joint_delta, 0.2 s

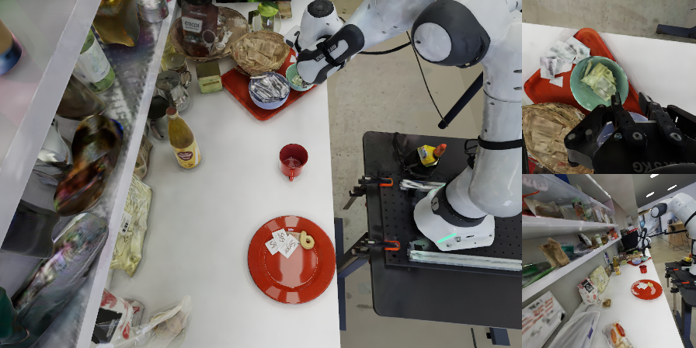R joints -36 32 -12 -117 -1 157 -55, 410 -478 92, 3 -19 -98, -17 97 -19, 35. Camera 496 369 1008, 3 -45 -89, -100 -8 0

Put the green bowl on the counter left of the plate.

R437532543496501555389501
